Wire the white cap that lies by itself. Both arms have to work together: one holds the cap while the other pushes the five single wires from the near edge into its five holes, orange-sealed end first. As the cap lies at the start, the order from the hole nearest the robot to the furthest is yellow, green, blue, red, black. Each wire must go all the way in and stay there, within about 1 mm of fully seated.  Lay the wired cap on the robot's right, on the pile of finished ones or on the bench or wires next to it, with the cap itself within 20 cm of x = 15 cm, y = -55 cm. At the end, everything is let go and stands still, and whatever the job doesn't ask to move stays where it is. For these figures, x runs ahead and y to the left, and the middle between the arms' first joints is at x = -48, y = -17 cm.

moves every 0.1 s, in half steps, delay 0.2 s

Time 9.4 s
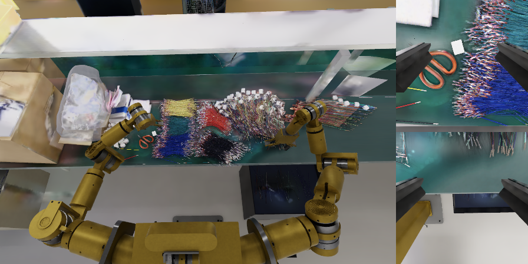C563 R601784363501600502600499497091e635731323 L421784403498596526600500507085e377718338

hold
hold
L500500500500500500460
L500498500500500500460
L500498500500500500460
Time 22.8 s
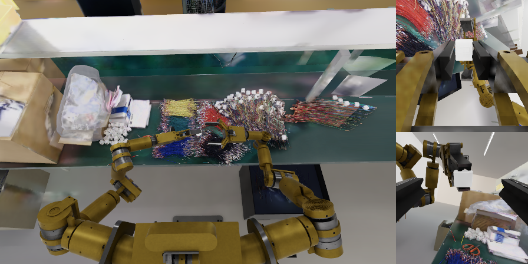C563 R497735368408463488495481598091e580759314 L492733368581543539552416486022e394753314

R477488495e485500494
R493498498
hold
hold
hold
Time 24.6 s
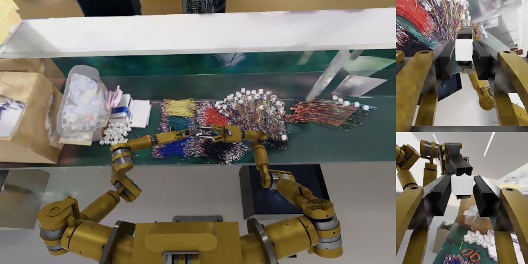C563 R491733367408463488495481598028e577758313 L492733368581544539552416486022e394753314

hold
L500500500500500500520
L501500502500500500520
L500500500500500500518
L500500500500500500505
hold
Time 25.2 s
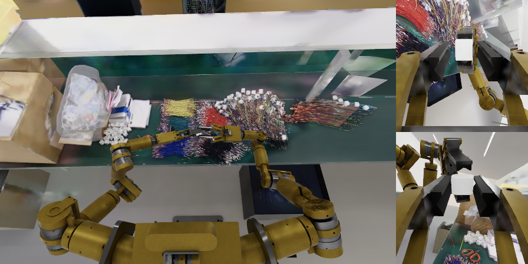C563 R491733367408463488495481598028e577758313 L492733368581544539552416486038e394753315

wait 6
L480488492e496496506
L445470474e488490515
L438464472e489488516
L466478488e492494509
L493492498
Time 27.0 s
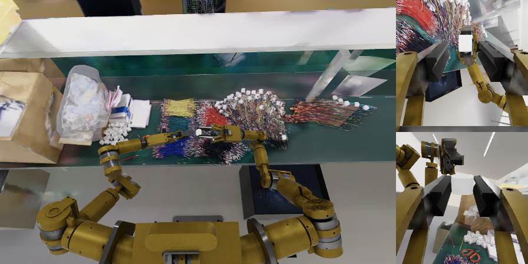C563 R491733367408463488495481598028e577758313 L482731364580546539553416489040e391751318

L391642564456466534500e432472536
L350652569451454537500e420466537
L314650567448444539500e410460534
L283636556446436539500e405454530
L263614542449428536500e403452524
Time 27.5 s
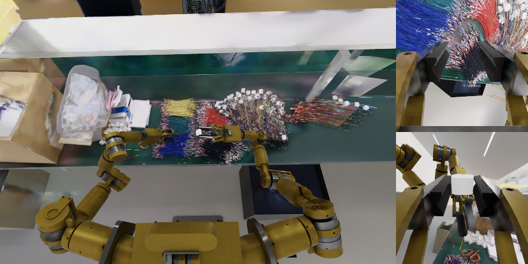C563 R491733367408463488495481598028e577758313 L456765377552578534569438538040e376746324

L258590522454424532500e406454515
L269568502457426529500e411456506
L293544487463432523500e423458503
L327524480472440518500e434466497
L372514477479454513500e452474495
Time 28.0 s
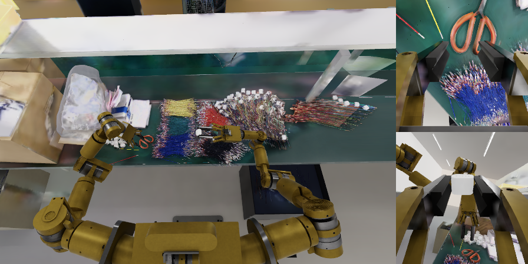C563 R491733367408463488495481598028e577758313 L398790382510599512535485593040e354735329

L425506485488474508500e472484497
L471502495497490503500e489492499
L494500500
hold
hold
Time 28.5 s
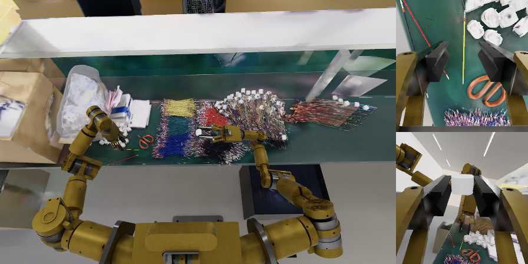C563 R491733367408463488495481598028e577758313 L375793378500600501508499600040e344730328

hold
R489504499501502496490e497502497
R455522498506502487490e491500497
R413544493516502478490e479492501
R380562489528502470490e469486502
R360576486539504464490e462484500
R353586484549504458490e457482498
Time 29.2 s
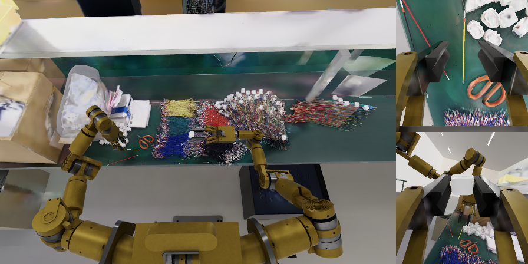C563 R479740367404475488495473596028e574758312 L375793378500600501508499600040e344730328

R356588485561504456490e454480496
R368576496573504459490e454478494
R381558504580502463490e454476494
R395534514582502468490e456476496
R408506522582502473490e460476494
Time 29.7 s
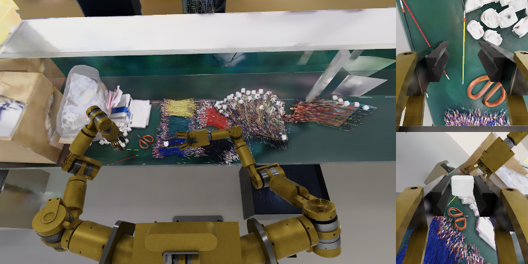C563 R443764367402521493480430569028e563752312 L375793378500600501508499600040e344730328

R424482524577500478490e465478495
R437466519567498486490e472480497
R454464513550498492490e480484496
R472474505530498494490e487490498
R487486500512500498490e494496500
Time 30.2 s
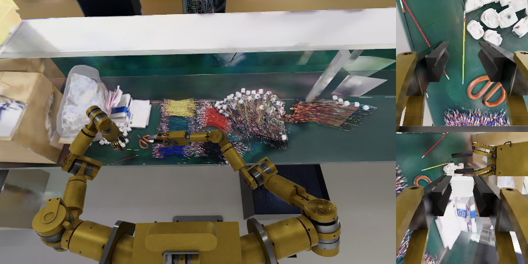C563 R423764374409538516463408511028e555747311 L375793378500600501508499600040e344730328

R496496499
hold
hold
hold
L500498500500500500470
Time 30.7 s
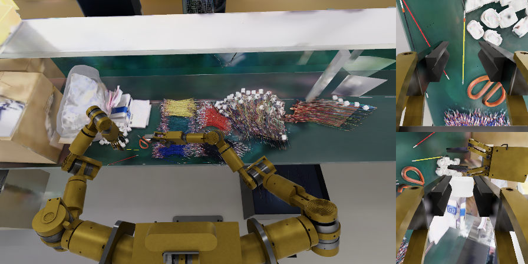C563 R421761374409538519462407502028e553746311 L375793378500600501508499600040e344730328

L500498500500500500470
L500498500500500500479
hold
hold
hold
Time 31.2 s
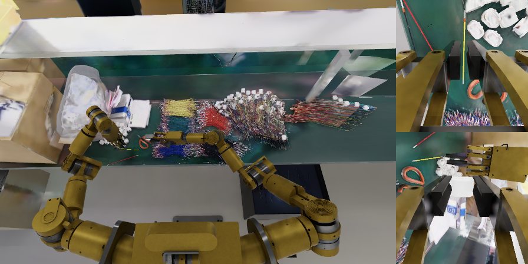C563 R421761374409538519462408502028e553746311 L375793378500600501508499600008e344731328

L503522501e503508497
L510564499500504500500e502528487
L510574492e502534482
L503542491e503518491
L501512496
hold
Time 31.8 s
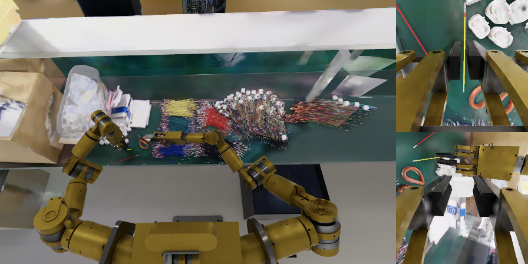C563 R421761374409538519462408502028e553746311 L377803377500600500509500600008e344734326

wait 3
L501502502
L501504502
L501504502
L503504501
L503504503
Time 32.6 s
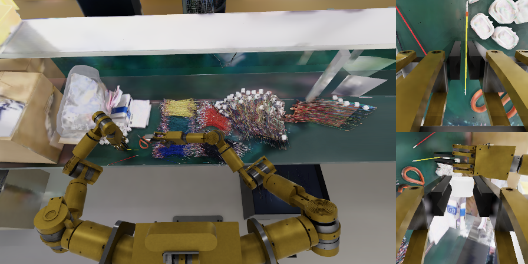C563 R421761374409538519462408502028e553746311 L377804377500600500509500600008e344735326

L501504504
hold
L500502500
L500504500
hold
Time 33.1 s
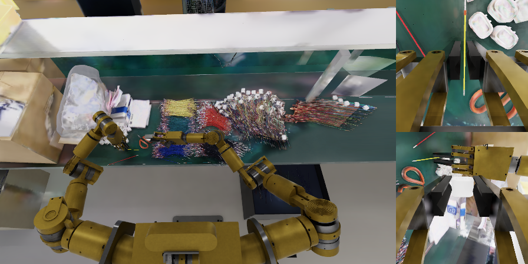C563 R421761374409538519462408502028e553746311 L377805378500600500509500600008e344735326

L500504500
L500506500
L500504500
L500504500
L500504500
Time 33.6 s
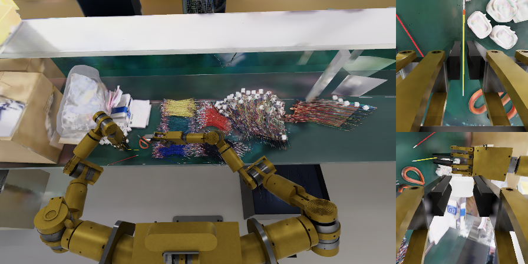C563 R421761374409538519462408502028e553746311 L377805378500600500509499600008e344735326

L500506500
L500506500
L500506500
L500506500
L500506500
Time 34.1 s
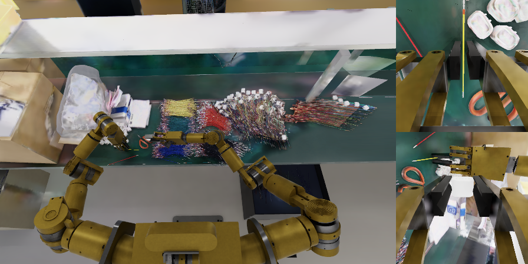C563 R421761374409538519462408502028e553746311 L377806378500600501509499600008e344736325

L500506500
hold
L500500500
hold
L500498500
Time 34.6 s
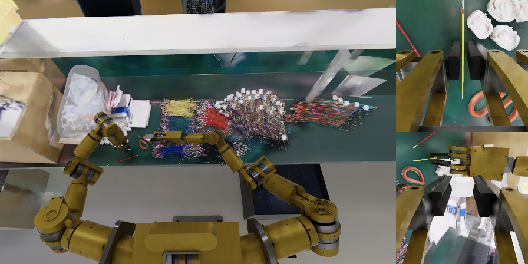C563 R421761374409538519462408502028e553746311 L377807378500600501509499600009e344736325

hold
hold
hold
L500504500
hold
hold
hold
hold
L500500500500500500495
L500500500500500500495
L500502500500500500495
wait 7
L502496499
L506492498
L508494497
L507498496
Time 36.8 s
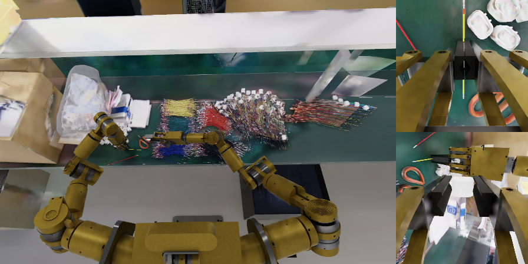C563 R421761374409538519462408502028e553746311 L377807378500600500509500600001e344736325

L505500496
L505500496
L506498498
L504498499
L504500499
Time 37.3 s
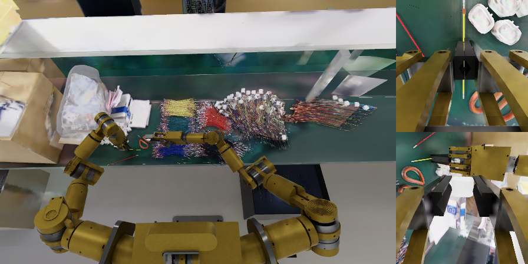C563 R421761374409538519462408502028e553746311 L379806378500600501509499600000e345736325

L503500497
L505500496
L505500496
L503498497
L503498497
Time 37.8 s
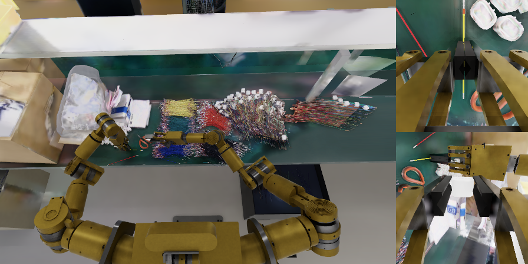C563 R421761374409538519462408502028e553746311 L380806377500600501509499600000e345736325

L506500498
L504500499
hold
hold
hold
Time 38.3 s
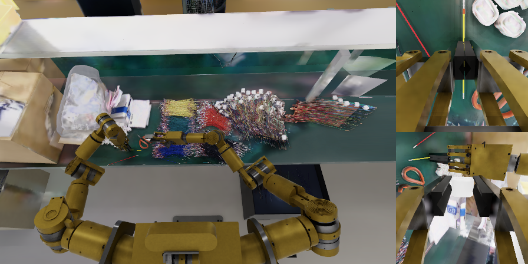C563 R421761374409538519462408502028e553746311 L381806377500600501509499600000e346737325

hold
L500500500500500500510
L502500499500500500510
L500500500500500500508
hold
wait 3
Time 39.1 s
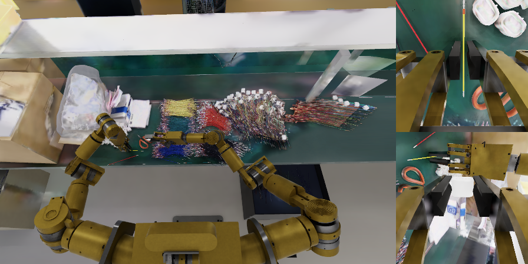C563 R421761374409538519462408502028e553746311 L381806376500600501509499600008e346736326

L500482500
L500464500
L501472504
L501490504
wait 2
L490506501e494502496
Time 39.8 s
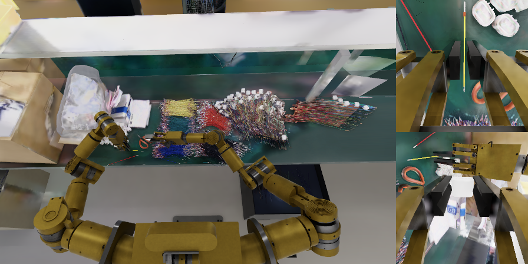C563 R421761374409538519462408502028e553746311 L380802376500600501509499600008e346735326

L472520505e484506491
L468522504e482504489
L480514498e490502495
L494504500
hold
hold
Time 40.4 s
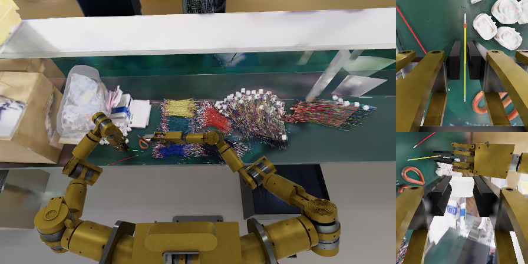C563 R421761374409538519462408502028e553746311 L376805376500600500510500600008e343736325

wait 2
L498500501
L496502501
L496504501
L496504501
hold
L498502501
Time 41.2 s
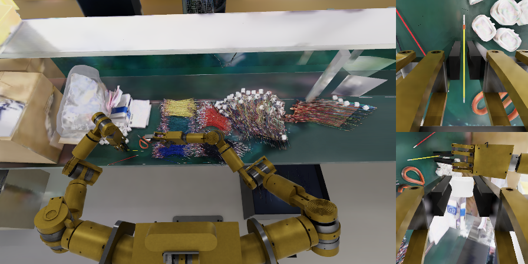C563 R421761374409538519462408502028e553746311 L376805377500600500510500600008e343736325

L498504501
L500506500
L500506500
L499506498
L499506498
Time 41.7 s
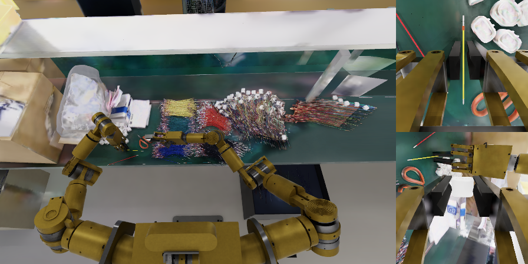C563 R421761374409538519462408502028e553746311 L376806377500600500509500600008e343736325

hold
hold
L501504502
L498506501
L500500500
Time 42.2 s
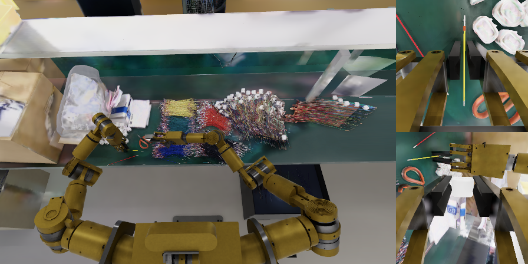C563 R421761374409538519462408502028e553746311 L376807377500600500509500600008e343737324

L500500500
L500500500
L500498500
hold
L500502500
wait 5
L500502500500500500495
L500502500500500500495
L500500500500500500495
L500500500
hold
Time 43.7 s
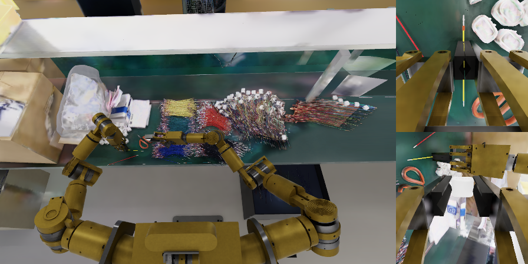C563 R421761374409538519462408502028e553746311 L376807377500600501510499600001e343736325

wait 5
L502464499
L500430500
L503448508
L504482505
hold
hold
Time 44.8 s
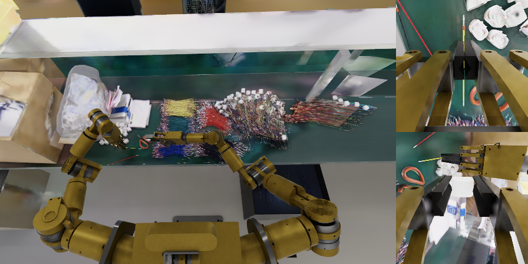C563 R421761374409538519462408502028e553746311 L375798377500600501509499600001e343733327

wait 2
L506496500499504498500e500498500
L521488499501516496500e501496504
L543474496503532491500e502492506
L563458492506546485500e503488508
L575446490506556481500e505484509
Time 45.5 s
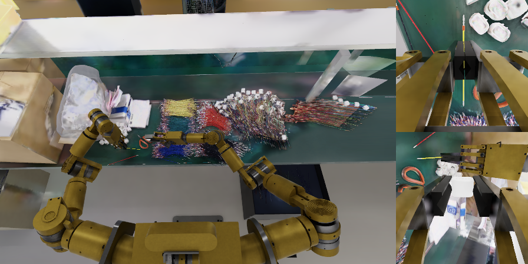C563 R421761374409538519462408502028e553746311 L378796376502600501518499598001e343732327

L583438485510564480500e506482513
L587430477514572478500e506480513
L585424469516576480500e506478513
L578422463517576482500e509476514
L571426459520574483500e509476514
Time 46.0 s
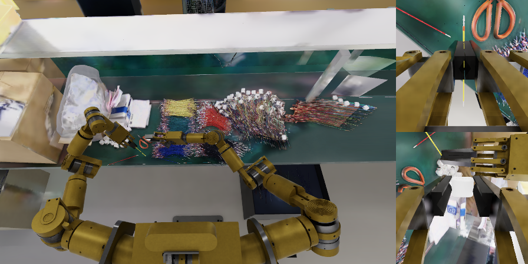C563 R421761374409538519462408502028e553746311 L399782371521598501569484570001e344728330

L563432460520570485500e506478511
L550440460519562487500e506480511
L537450465515550489500e504484507
L527464472512538492500e504488505
L516480484509522495500e501492504
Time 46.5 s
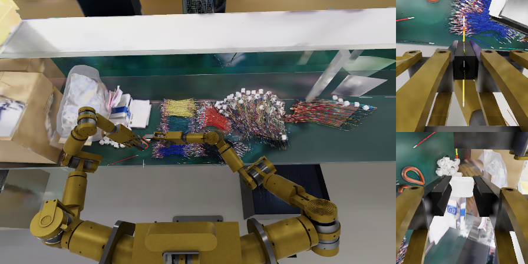C563 R421761374409538519462408502028e553746311 L415765360535594499593466512001e346723333

L505492496504508499500e501496502
hold
hold
hold
hold
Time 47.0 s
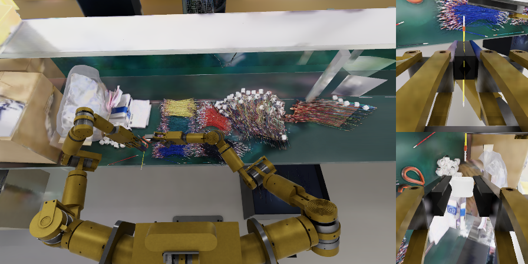C563 R421761374409538519462408502028e553746311 L418761358537593498593463496000e347721333

L504502501
L509506501
L509506501
L507506502
L507506502
L506506500
L506504500
L504504501
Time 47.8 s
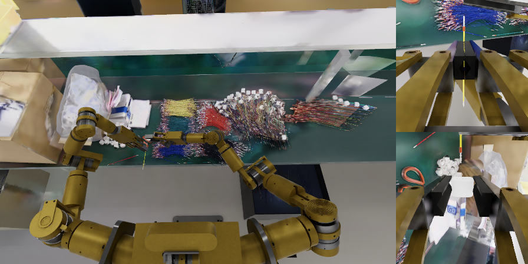C563 R421761374409538519462408502028e553746311 L420762358537593498593463496000e348722334

L503502501
L501500504
L499500504
L499500504
L500500506
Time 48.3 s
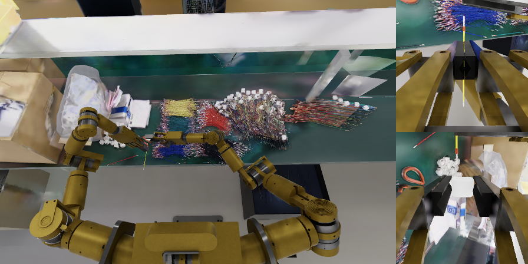C563 R421761374409538519462408502028e553746311 L421763358537593498593463496000e348722334

L500500506
L499500504
L499500504
L499500504
L499500504
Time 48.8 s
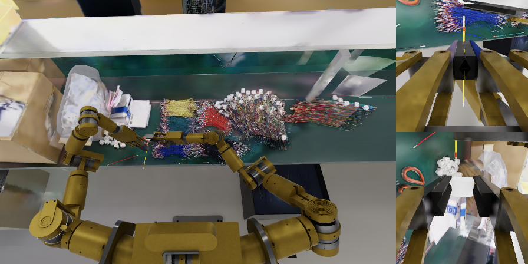C563 R421761374409538519462408502028e553746311 L421763359537593497593463496000e349722334

L500500506
L501500504
hold
hold
hold
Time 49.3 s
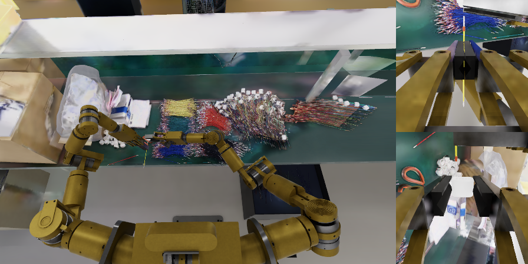C563 R421761374409538519462408502028e553746311 L421763360537593497593463496000e349721334

hold
L503500501
L503500501
L504498501
L504498501
L504498501
L501500504
L501500504
L499500504
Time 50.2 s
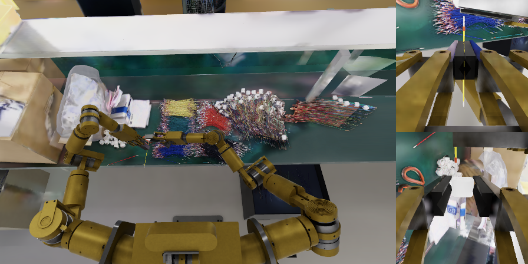C563 R421761374409538519462408502028e553746311 L421763361537593497593463496000e349721334

L500500506
L500500506
L502500506
L501500504
hold
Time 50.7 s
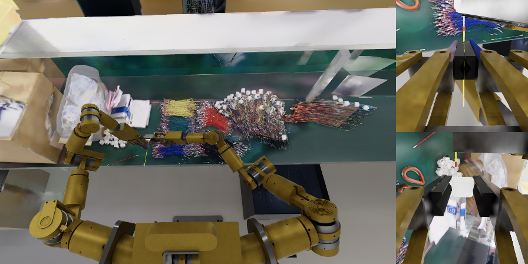C563 R421761374409538519462408502028e553746311 L421763362537593497593463496000e350721334

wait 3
L501500504
L499498504
L501498504
L501500504
L499500504
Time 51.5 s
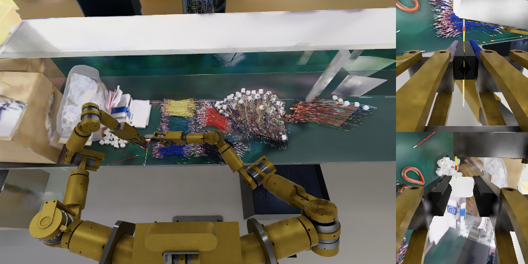C563 R421761374409538519462408502028e553746311 L421763363537593497593463496000e350720335

L499500504
L502500506
L502500506
L499500504
L499500504
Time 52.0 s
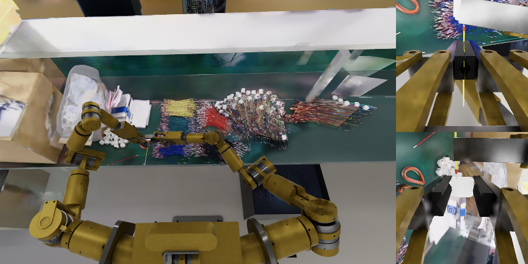C563 R421761374409538519462408502028e553746311 L422763364537593497593463496000e350720335

L500500506
L502500506
L501500504
L499500504
L499500504
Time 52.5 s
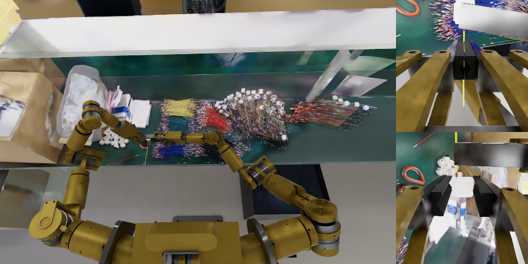C563 R421761375409538520462408502028e553746311 L422763365537593497593463496000e351719335

L500500506
L500500506
L501500504
L501500504
L499500504
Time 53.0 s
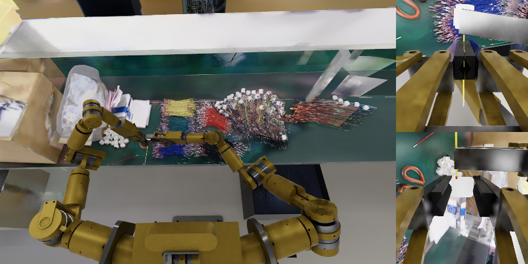C563 R421761375409538520462408502028e553746311 L422763366537593497593463496000e351719335

L500500506
L500500506
L500500500
L500500500
hold
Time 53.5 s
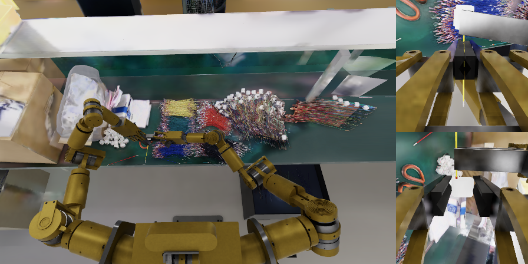C563 R421762375410538520462408502028e553746311 L422763367537593497593463495001e352719336

hold
hold
L500500500500500500510
L500500500500500500510
L501500502500500500508
hold
